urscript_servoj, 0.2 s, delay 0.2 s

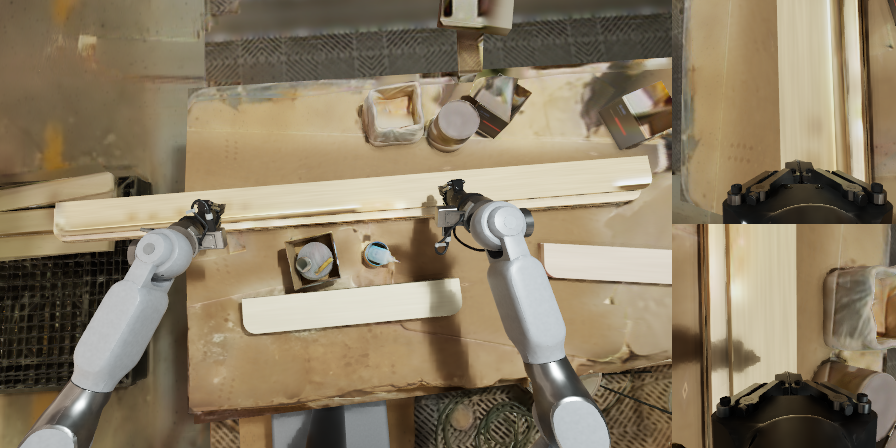R joints -140 -44 105 57 13 -8 -58, 737 -364 149, 48 6 -87, 87 1 49, 0. L joints 136 53 -101 -67 -25 23 51, 731 213 148, 48 -13 -87, -87 0 -49, 0. Camera 522 -72 1088, 14 -1 -99, -7 -100 0
servoj([-2.4440, -0.7735, 1.8397, 1.0007, 0.2209, -0.1317, -1.0179]) # right
rq_move(255) # right
servoj([2.3777, 0.9264, -1.7588, -1.1751, -0.4321, 0.3933, 0.8955]) # left
rq_move(255) # left

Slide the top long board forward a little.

servoj([-2.5639, -1.0545, 1.8420, 0.5053, 0.2423, 0.0499, -1.0037]) # right
servoj([2.4969, 1.1467, -1.7546, -0.7537, -0.4307, 0.2308, 0.9119]) # left
